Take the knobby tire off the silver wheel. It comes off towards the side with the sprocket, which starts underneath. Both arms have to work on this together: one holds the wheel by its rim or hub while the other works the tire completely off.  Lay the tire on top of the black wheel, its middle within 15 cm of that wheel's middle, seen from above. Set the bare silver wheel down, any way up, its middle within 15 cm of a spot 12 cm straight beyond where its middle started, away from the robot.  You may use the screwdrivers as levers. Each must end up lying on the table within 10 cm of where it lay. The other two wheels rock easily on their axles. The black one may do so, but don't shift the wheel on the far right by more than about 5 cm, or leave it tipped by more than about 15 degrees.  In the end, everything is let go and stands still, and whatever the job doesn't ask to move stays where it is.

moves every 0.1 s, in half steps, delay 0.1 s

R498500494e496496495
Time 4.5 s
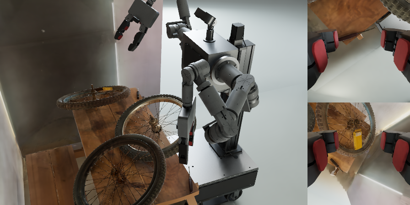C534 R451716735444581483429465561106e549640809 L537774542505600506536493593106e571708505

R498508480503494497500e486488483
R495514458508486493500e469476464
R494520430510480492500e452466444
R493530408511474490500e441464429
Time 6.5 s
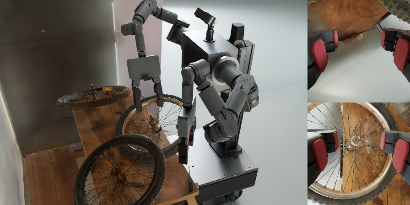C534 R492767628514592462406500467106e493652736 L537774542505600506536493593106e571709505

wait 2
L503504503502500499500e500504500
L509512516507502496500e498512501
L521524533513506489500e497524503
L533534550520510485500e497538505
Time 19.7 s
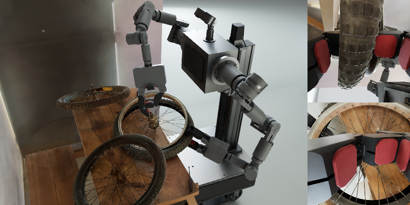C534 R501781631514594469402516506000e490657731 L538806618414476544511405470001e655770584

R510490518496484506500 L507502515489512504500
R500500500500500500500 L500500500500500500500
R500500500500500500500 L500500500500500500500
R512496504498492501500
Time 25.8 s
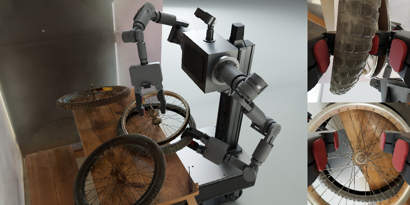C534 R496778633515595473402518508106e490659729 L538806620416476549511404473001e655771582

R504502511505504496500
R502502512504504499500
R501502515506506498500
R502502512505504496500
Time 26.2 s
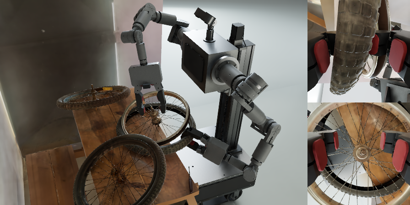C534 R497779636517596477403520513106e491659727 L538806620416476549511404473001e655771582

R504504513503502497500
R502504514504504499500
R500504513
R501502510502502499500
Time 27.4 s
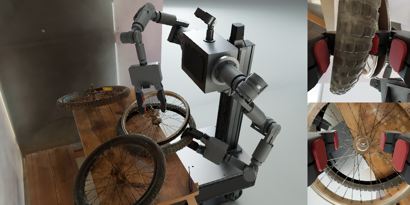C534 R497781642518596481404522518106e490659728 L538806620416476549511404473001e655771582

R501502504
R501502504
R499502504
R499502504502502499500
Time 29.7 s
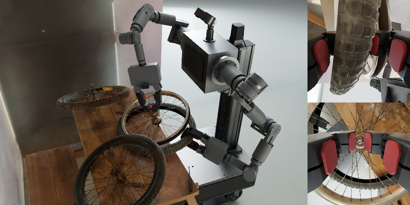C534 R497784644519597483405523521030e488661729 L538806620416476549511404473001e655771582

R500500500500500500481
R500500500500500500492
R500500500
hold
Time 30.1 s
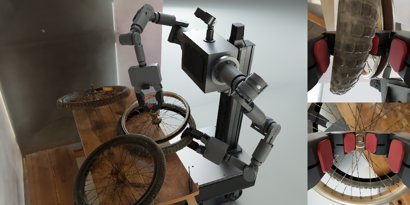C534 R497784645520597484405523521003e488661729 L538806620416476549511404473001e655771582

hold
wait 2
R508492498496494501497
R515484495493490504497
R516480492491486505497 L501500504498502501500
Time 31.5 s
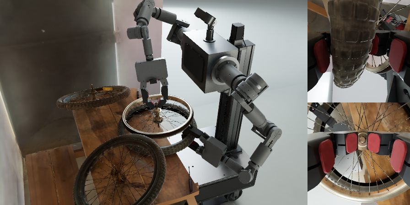C534 R504776643515595474401514494003e490653738 L541808626426480565511402482001e653772574

R499480498493490504498 L505504515492514501500
R500482500493490504498 L504502513494512502500
R503478501491486505498 L506502519492516502500
R502474499489484506498 L502498514494510502500
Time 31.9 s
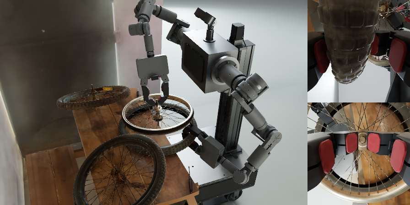C534 R505772643514594470402509483003e491649743 L542809630435484574510401487001e652773568

R500472500490484508498e509482529 L500498506497504499500
R498472501493488504498e517480520 L501498502
R499470498494492502498 L500498500
R501470497495494504498 L500496500500502500500
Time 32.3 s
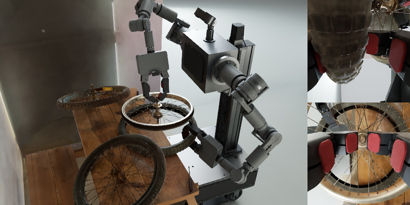C534 R505766644514593465404504472003e492647749 L542808631438485577509401488001e651773566

R500476500495494504498 L501496502
R500476500496494501498
R500474500498496501498 L499498503
R500470500496496501498e521482508 L499496503500502500500
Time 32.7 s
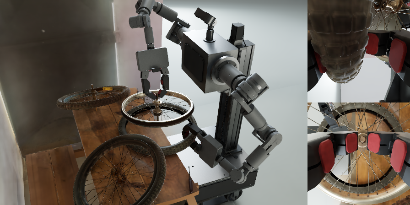C534 R505761644514592463405502468003e493645752 L543808632439485578509401488001e651773566

R500476500e523482507 L498496501
R497478505 L501498502
R497476511 L501496502498502501500
R496476512 L501496502
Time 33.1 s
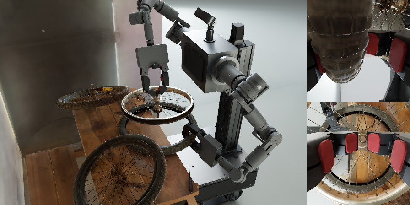C534 R504756645514592462406501467003e496642754 L543807632440485578509401488001e651773565

R496482508
R496484512 L498498501
R493482517e517488513 L499496503500502500500
R492480520e518486515 L501496502
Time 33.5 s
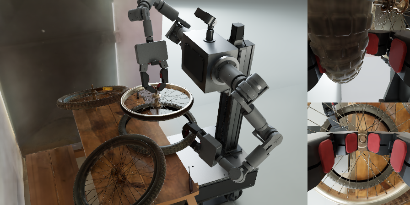C534 R503752648514592463406501467003e497641756 L543806633440486579508401488001e652773565

R493482517 L501496502500502500500
R491484518 L499496503
R490486520 L499496503498502501500
R490486522 L499494503498504501500
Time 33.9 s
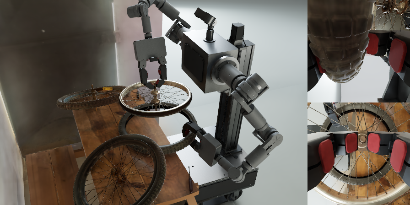C534 R501749652514592462406501467003e499640760 L543805633442486580508401488001e652773564

R493488517 L501496502
R493490517 L501496502
R490492520e509494516 L499494503
R489492523e510494518 L499494503500502500500
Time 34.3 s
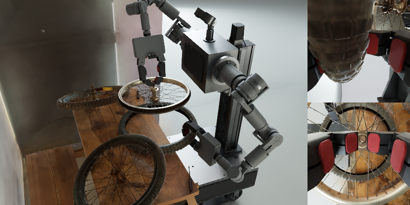C534 R500747655514592462406501467003e500639764 L543804634443486581508401489001e651773564

R492492520 L501496502
R490492520 L499496503500504500500
R487494523 L499494503
R487496523 L499494503498502501500
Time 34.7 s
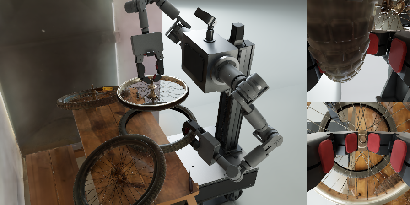C534 R497745660514592462406501467003e501639767 L543803634444486582507401488001e651773563

R489496523 L501494504
R488494521 L501494504500504500500
R486496521 L499494504
R487496523 L499492504498504501500
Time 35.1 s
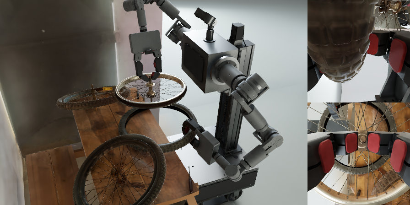C534 R494744666514592462406501467003e500639772 L543802635446487583507401488001e651773562

R490496516 L499494503
R490498516 L499494503
R488498521 L499494504500502500500
R485496524 L499492504500504500500
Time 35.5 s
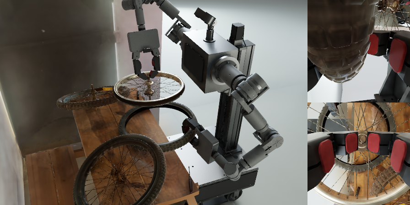C534 R492744670514592462406501467003e500640776 L543800636448487585507401489001e651773561

R486496521 L501494504
R488496521 L499492504498504501500
R487496523 L500490506
R487498523 L499490504498504501500
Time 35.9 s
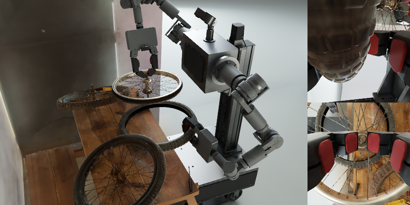C534 R489743675514592462406501467003e500641779 L543799637451487586506401489001e650773559

R489498516 L499494504
R489498516 L499494504500504500500
R488496521 L501492504
R487496525 L499490504500504500500
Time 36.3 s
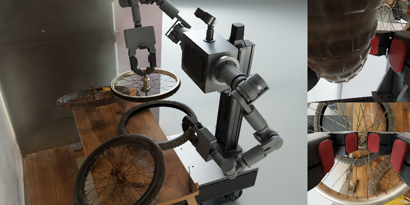C534 R486743679514592462406501467003e500642783 L543797638453488587506401489001e650773558

R488498521 L499492504498504501500
R488498521 L500490506498504501500
R489496523 L500490506500506500500
R489496525 L499490504500506500500
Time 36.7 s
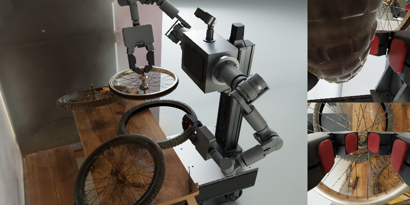C534 R483743684514592462406501467003e500643786 L544795640456488589505401490001e649773557

R490496520 L499490504
R490498520 L498490507498504501500
R489498523 L498490507498506501500
R488496527 L500488506498506501500
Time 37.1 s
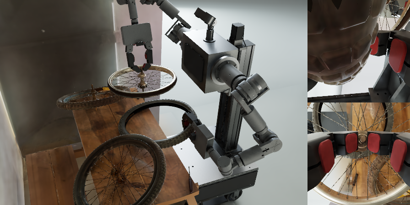C534 R481742689514592462406501467003e500644790 L544793641459489591505401490001e647773555

R492496520 L499490504
R494498519 L500490506500504500500
R490498522 L500488506500506500500
R489498525 L498486507498506501500
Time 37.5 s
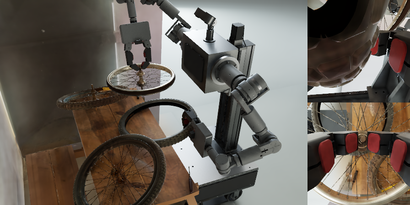C534 R479742694514592462406501467003e500645793 L544791642463489592504401490001e646773553

R492498520 L498490507498506501500
R492496520 L500490506498506501500
R490496522 L500486506498506501500
R489498525 L499486509500506500500
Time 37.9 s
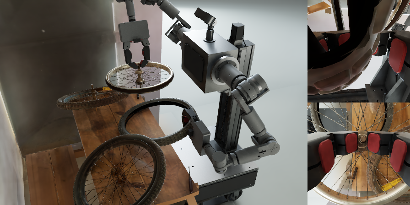C534 R477741699514592462406501467003e501646796 L544788644467490594503400491001e643774550

R490498522 L498488507500504500500
R491496524 L500486506498506501500
R491494524 L501486508497508499500
R490494522 L499486509497506499500
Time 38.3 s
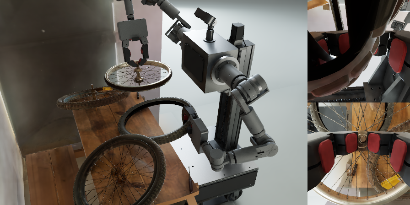C534 R474741704514592462406501467003e501647798 L544785646472491595503400492001e640774548

R492496520 L499486509500506500500
R494490519 L499486509500506500500
R494482519 L499484509498506501500e480498477
R494480519 L501482510498508501500e477498474
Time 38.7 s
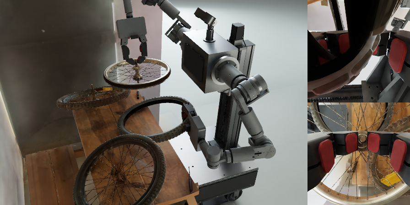C534 R473739709514592463406501467003e502648800 L544782647476492597502400492001e636775545

R494484515 L501484508499508498500
R496484512 L501486508499506498500
R496478512 L501484510500508500500
R496476514 L499482511500508500500
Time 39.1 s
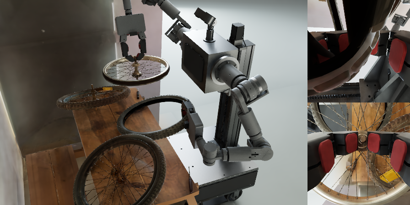C534 R471735712514592462406501467003e502648801 L544779649481493598502400493001e632775541

R497478511 L499484509497508499500
R499488504 L499492504
hold
hold
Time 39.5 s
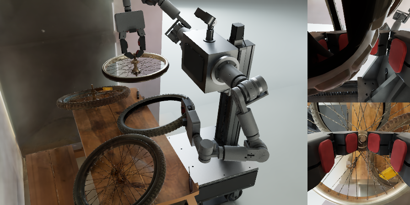C534 R470732714514591462405501468003e503647801 L544776651485494599501400494001e627775539

hold
L496498499e501500502
L480494496e487504500
L457488491497498499500e470506497
L434478486496496499500e457506497
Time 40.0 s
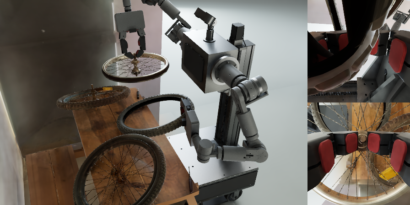C534 R470732714514591462405501467003e503647801 L541776650486495599500400494001e624776539

L417468483494494502500e439506495
L401456480494494502500e424504493
L388438478494492502500e407498493
L381420478494492502500e398490491
